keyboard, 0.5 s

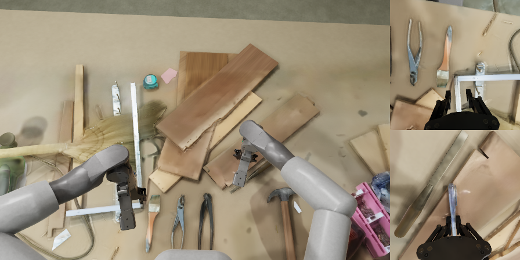R 194 1146 464, 2 99 10, -96 -1 27, 9. L -195 1026 267, 2 99 -14, -99 0 -15, 31. Camera 1170, 0 89 46, 100 0 0

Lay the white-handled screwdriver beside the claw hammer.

R> d2 r33 l1 x9
